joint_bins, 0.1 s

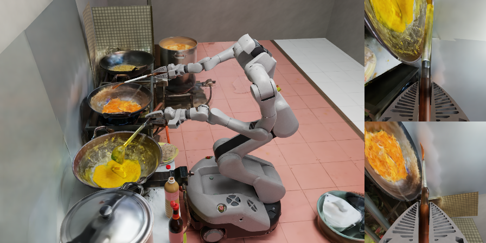R joints -110 -62 34 -134 -2 -45 -11, 512 -541 360, 90 -35 -27, 17 -30 94, 24. L joints 69 -3 28 -121 -84 -9 28, 567 -40 313, 93 -30 -23, 26 7 96, 27. Camera 534 1568 1382, -9 -82 -56, -99 11 0

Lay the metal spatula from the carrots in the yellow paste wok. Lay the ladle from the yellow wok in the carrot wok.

128 135 135 123 129 132 128 0 127 130 132 124 138 128 131 0
